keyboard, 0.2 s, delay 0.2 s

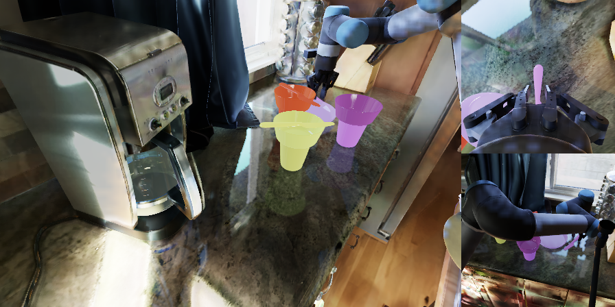R 345 409 937, 0 100 0, 93 0 37, 34. Camera 431, 0 60 80, 100 1 0

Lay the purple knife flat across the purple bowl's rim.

> f1 x4
